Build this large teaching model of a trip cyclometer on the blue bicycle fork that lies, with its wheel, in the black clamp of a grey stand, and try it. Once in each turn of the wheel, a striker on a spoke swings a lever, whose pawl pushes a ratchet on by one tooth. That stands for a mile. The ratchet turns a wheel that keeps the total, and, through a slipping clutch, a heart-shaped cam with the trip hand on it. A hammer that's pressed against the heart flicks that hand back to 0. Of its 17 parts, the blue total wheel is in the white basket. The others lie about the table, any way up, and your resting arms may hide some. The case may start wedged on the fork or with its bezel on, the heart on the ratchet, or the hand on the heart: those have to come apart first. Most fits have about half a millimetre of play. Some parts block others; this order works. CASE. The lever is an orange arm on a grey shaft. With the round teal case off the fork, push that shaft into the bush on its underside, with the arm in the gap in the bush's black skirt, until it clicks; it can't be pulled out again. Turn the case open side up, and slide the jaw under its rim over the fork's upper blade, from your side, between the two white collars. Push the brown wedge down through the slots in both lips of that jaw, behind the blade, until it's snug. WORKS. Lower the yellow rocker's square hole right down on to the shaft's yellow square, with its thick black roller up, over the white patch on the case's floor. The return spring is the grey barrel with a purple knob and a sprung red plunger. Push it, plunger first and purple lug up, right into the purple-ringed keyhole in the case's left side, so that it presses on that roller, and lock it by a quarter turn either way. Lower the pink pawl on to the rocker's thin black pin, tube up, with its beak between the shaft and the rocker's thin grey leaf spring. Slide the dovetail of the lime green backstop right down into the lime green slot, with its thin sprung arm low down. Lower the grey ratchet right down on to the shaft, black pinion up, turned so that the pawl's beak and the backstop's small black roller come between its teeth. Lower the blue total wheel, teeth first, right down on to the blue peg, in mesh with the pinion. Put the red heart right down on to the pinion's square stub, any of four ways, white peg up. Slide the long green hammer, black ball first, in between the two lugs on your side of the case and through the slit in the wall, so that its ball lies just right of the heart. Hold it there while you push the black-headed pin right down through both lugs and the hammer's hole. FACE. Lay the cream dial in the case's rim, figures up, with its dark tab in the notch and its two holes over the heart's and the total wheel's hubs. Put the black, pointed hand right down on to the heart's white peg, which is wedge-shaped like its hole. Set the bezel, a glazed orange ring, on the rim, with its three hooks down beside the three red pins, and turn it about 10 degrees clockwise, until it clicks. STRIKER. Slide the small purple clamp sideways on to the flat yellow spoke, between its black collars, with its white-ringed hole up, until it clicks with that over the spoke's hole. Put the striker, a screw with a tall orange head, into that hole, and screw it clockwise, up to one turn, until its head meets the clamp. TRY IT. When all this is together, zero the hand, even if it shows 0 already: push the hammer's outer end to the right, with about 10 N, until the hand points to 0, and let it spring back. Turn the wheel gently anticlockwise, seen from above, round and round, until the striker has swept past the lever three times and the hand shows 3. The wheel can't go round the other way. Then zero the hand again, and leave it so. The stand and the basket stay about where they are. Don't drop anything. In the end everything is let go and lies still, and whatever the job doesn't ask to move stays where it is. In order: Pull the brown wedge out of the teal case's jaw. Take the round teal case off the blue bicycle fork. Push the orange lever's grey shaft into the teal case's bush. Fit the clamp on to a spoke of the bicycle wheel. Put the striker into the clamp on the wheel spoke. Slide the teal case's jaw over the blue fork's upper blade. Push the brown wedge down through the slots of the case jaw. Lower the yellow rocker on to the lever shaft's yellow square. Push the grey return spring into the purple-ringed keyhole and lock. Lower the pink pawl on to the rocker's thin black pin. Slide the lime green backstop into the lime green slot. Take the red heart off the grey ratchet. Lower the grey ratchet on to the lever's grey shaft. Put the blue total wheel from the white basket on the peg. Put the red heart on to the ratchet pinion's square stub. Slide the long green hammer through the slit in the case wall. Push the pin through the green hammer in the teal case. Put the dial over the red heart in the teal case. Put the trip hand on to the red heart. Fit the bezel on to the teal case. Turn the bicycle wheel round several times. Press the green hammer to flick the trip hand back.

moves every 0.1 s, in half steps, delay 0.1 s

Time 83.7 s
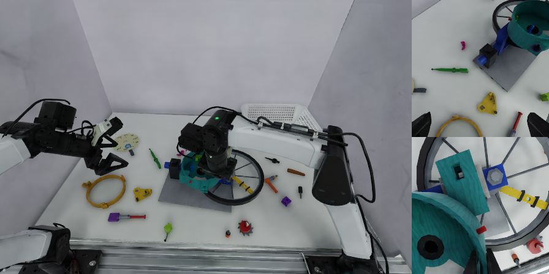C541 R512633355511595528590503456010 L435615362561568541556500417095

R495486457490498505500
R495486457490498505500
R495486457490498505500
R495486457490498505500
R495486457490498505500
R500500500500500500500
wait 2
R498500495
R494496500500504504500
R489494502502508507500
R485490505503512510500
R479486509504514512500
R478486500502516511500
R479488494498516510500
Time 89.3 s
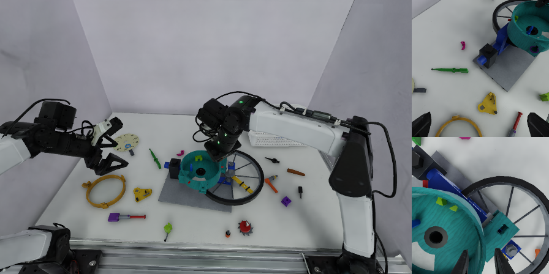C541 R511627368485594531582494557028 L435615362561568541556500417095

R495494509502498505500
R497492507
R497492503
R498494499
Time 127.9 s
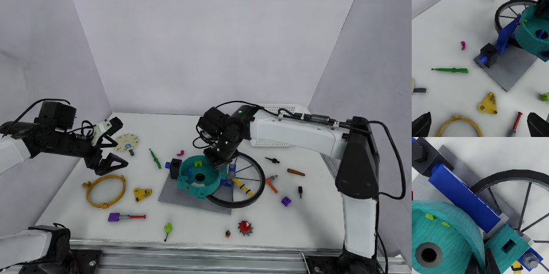C541 R509633364481595526584502554008 L435615362561568541556500417095

R492500469482500508493
R495502474486500508493
R496504477489500507493
R496504477489500507493
R496504477489500507493
R495502479487500506493
R495502479487502506493
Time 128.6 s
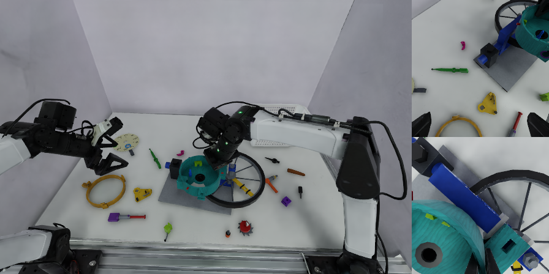C541 R509633364481594527584502554008 L435615362561568541556500417095

R495502479487502506493
R495502479487502506493
R495502479487500506493
R495502479487502506493
R495502479487500506493
R495502479487500506493
R495502479487500506493
R495502479487502506493
R495502479487502506493
R495500479482502508493
R496500477477504510493
R495498473477502510493
R495498468477500510493
R493500467478500509493
R494500466480500507493
R492500465481502506493
R492500465481504506493
R492500465480504507493
R493498467479504509493
R495498468482502508493
R494500466482500508493
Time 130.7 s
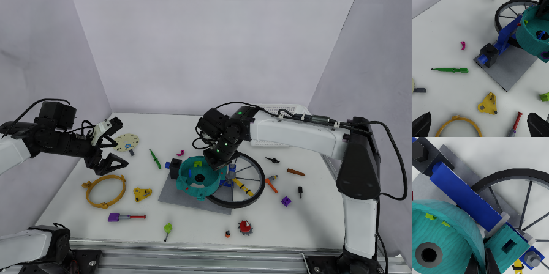C541 R509633363481595527585502553008 L435615362561568541556500417095

R494500470486500508493
R495502474489500507493
R495502474489500507493
R495502474489502507493
R494502476489502507493
R494502476489502507493
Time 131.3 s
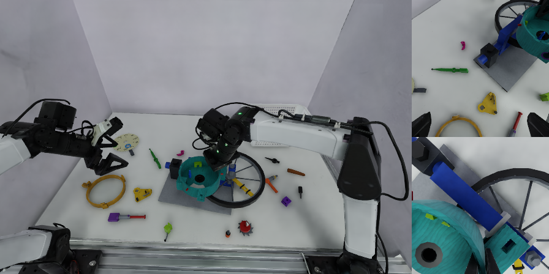C541 R509633363481594527584501554008 L435615362561568541556500417095

R496502477486502508493
R496502477486500508493
R496502477486500508493
R496502477486500508493
R496502477486500508493
R494502476486500508493
R496502477486500508493
R494502476486500508493
R496500477486500508493
R496500477481502510493
R498498478474502512493
R497498475474500512493
R494496470474498514493
R495498468477498510493
R494498466478498509493
R494498466480500507493
R492498465480502507493
R494498466479502509493
R494496466477502510493
R494496464479500509493
R493498461479500509493
R494498466484500509493
R494500470486500508493
R494500470486500508493
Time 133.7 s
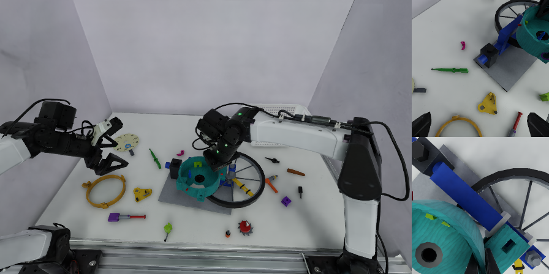C541 R509633363481594528585501553008 L435615362561568541556500417095

R493500472486500508493
R495500474486502508493
R495500474486502508493
R495500474486502508493
R495500474486502508493
R495500474486502508493
R495500474486502508493
R495500474486502508493
R495500474486500508493
R495500474486502508493
R495500474486502508493
R495500474486502508493
R496498477481502510493
R497496480474504514493
R495496474474502514493
R494496470474500514493
R493496467477498510493
R493498467478498509493
R493498467479500509493
R491496467480504507493
R493496467479502509493
R494496466479502511493
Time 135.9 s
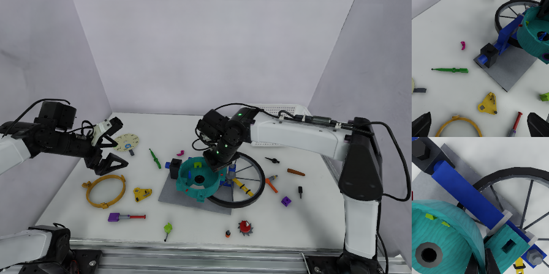C541 R509633362481594527584501553008 L435615362561568541556500417095

R494496466479502511493
R493496463479500509493
R493498467484500509493
R493500472486500508493
R493500472486500508493
R493500472486500508493
R495500474486502508493
R495500474486502508493
R495500474486502508493
R495500474486502508493
R495500474486502508493
R495500474486500508493
R495500474486502508493
R495500474486502508493
R495500474486502508493
R495500474486500508493
R495500474486500508493
R495494474479502509493
R496490477474504512493
R495490473472502511493
R493490467474498512493
R493492472479500509493
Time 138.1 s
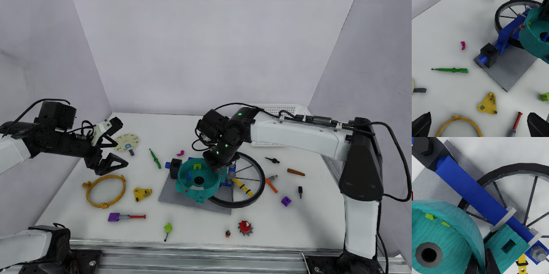C541 R509633360480595524584504554008 L435615362561568541556500417095

R494494476485500505493
R493494474485502505493
R493492474485504505493
R494492476486506508493
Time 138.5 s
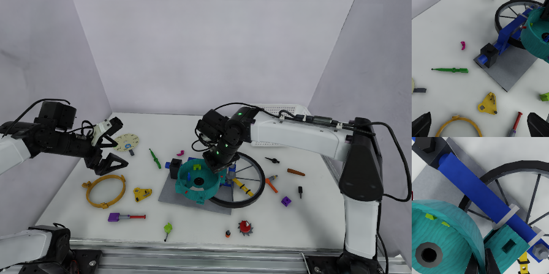C541 R508633359480595523584504554008 L435615362561568541556500417095

R497492480486504508493
R496492482488502508493
R501490498495502507493
R519484535513510500493
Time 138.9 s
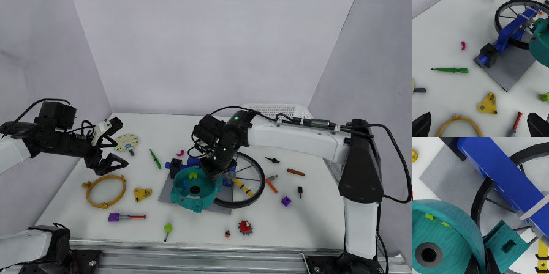C541 R505635351477596513581512557008 L435615362561568541556500417095

R528478562526516499493
R528478562527516497493
R529474558524516498493
R526464555522516500493
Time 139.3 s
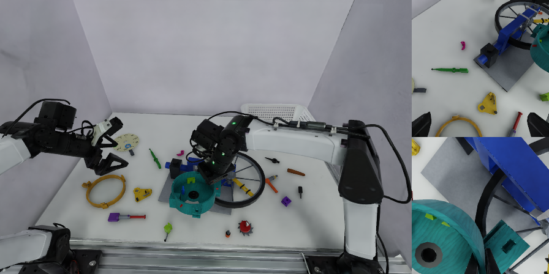C541 R504637350476596512580512558008 L435615362561568541556500417095

R525464552520514499493
R527464549520514499493
R527464549520514499493
R525464546517514500493
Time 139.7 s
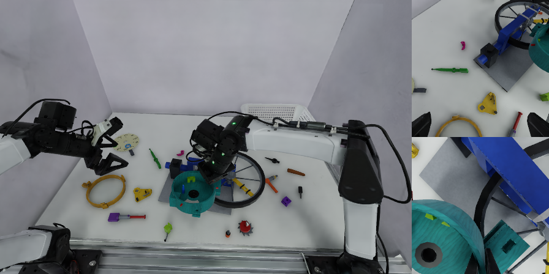C541 R504637351477596514581511558008 L435615362561568541556500417095

R522466538515512501493
R512466526512508502493
R505472510507502503493
R497484501
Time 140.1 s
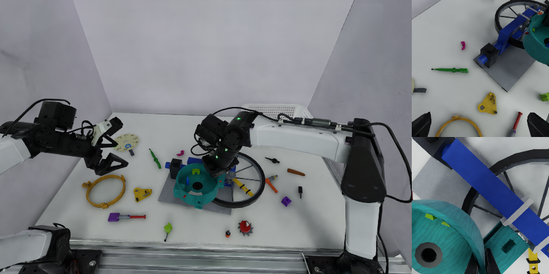C541 R508634356479595521584507553008 L435615362561568541556500417095

R494494498
R495498496
R495500496
R495500496
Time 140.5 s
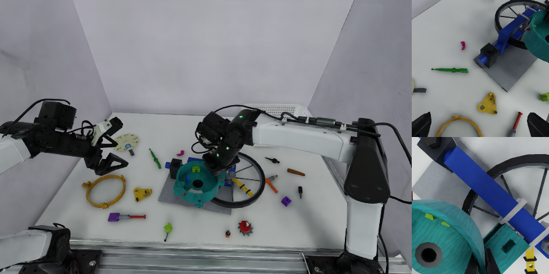C541 R508633357478595523584507553008 L435615362561568541556500417095

R494502498
R496502499
R496504499
R496506499
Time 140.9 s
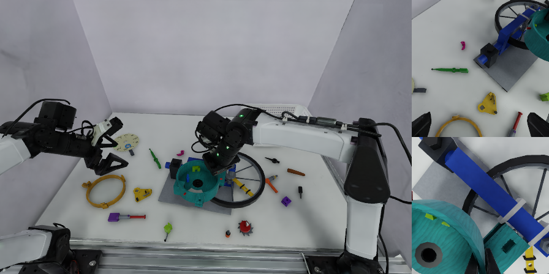C541 R508632357478595523584507553008 L435615362561568541556500417095

R496506499
R498506499
R497506501
R492482482
R486458465503500499493
R486456465
R485440471501502503493
R501434485499506502493
R514428497497510501493
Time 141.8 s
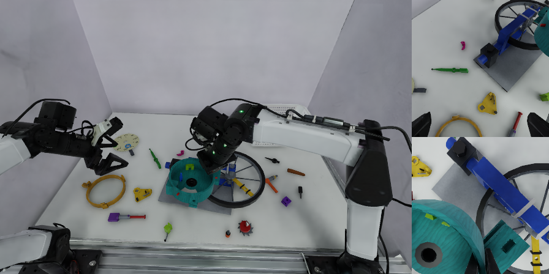C541 R503623352473593524582509556008 L435615362561568541556500417095

R504434506498518512493
R496452511494524521493
R488472515491530529493
R479470522494532538493
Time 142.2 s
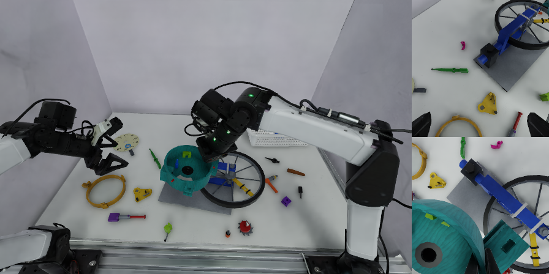C541 R501613353468591527584515551008 L435615362561568541556500417095

R466462528497534548493
R459458529499534553493
R454456532502534556493
R451458535502534558493
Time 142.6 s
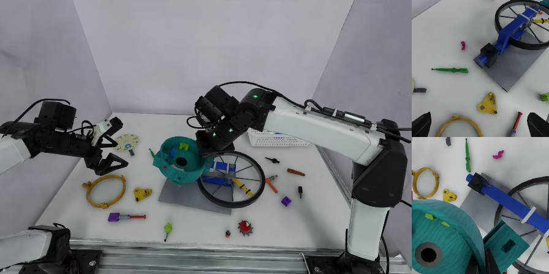C541 R496609356457585530587530539008 L435615362561568541556500417095

R452458535502534558493
R452454537503534561493
R463444531501530565493
R474436524500526568493
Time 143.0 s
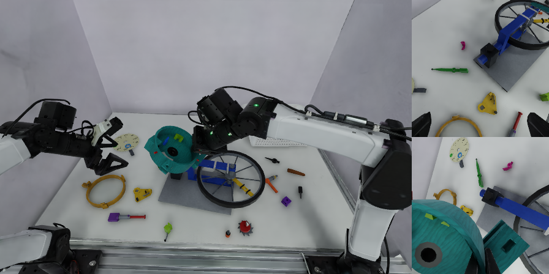C541 R490608360443573538582551526008 L435615362561568541556500417095

R484428520498520568493 L510472502500498496460
R486422520499518566493 L521444506500494489460
R486424520501516560493 L527424508500492487472
R485432516499514559493 L549422512500486477500
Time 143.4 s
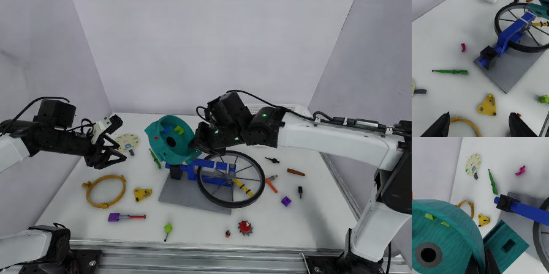C541 R489603361433561541572567518008 L437612362562566542557500418055

R489438513497512559493 L563438515497480469500
R491444512497510552493 L556458515494478470500
R493438512498512555493 L561454525498474465500
R496432511501512560493 L563452532501468462500
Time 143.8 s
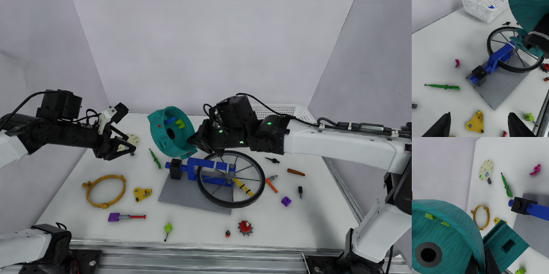C541 R488600362425549543559580512008 L446603363568559544559492420054

R497438507501510554493 L554462531502472467500
R501436509500510556493 L560458533503470463500
R500430511501510560493 L562450540505464459500
R503436510501510554493 L552458537505470463500
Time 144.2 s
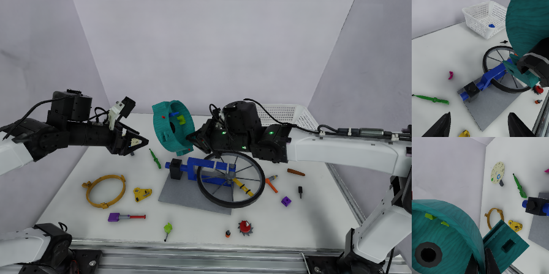C541 R487597363419537546544589507008 L456599365571550550564482426054

R508438507502510558493 L557452526501472458500
R509436505502510563493 L549448523499472451500
R516442502499508570493 L555440508496476443500
R519444501500508575493 L562434495494482438500
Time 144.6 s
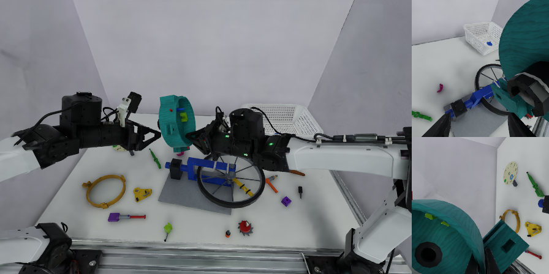C541 R487596363415521548525597502008 L466594365575536556566468432054

R533442491499504577493 L552430492492484437500
R544440485500502579493 L547426488491484434500
R559442473500498579493 L541428481488488436500
R572442467502496580493 L538428478486490435500
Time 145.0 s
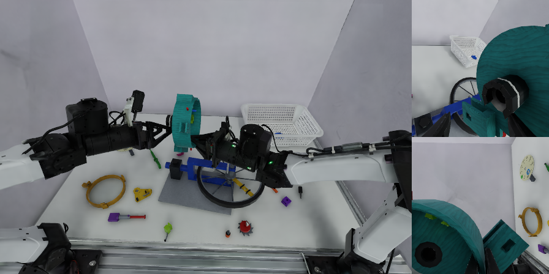C541 R491596361413503549502600497008 L475589361580522556558450436054

R559436475506496564493 L531428475484492434500
R545432483507498550493 L525428473482494435500
R529434492510500536493 L519432471481496437500
R522452493508500524493 L515436476481498442500
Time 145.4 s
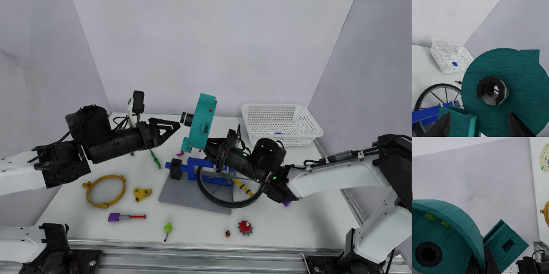C541 R497593359414485549480598495008 L481582356584506554543432441054

R521468495506500517493 L509444482485498449500
R518478496506500513493 L508454495490496460500
R517482496505500510493 L511464504492494469500
R514482497505500508493 L515474510494494476500
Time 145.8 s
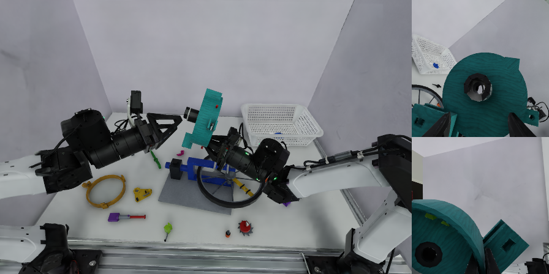C541 R498590358415479549474597496008 L484575352584493553528420446054

R508484497504500506493 L515478512494496481500
R506484496 L512470509498496482500
R503492499 L510462508499496480500
L512458507501496481500
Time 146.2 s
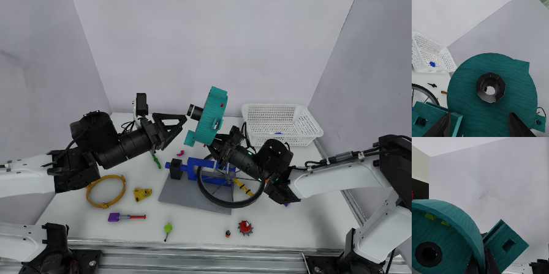C541 R499588358416475548471596498008 L487577354584493554525417450054

R497508501 L509456505503496482500
R497510501 L503454503504496482500
R497510501 L497454501504496482500
R497510501 L497454501504496484500
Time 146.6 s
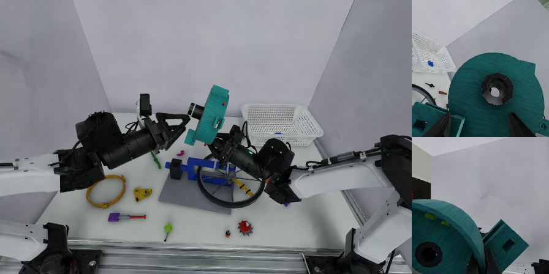C541 R500587358416474548470595499008 L489577354584492554523416451054

R497510501 L497458501505496487500
R497510501 L497460501505496487500
R497510501 L497466501504496489500
R497510501 L497478501503498493500
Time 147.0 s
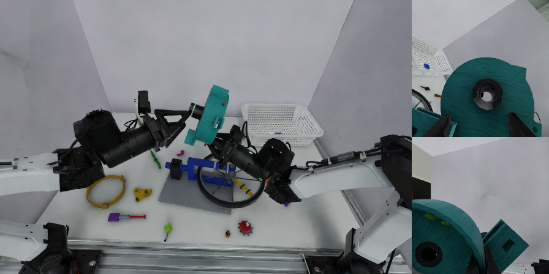C541 R500587358416474548470595499008 L489573354583488555521416450054

R497510501 L499492502
R497508501
R497506501
R497504501 L500504500
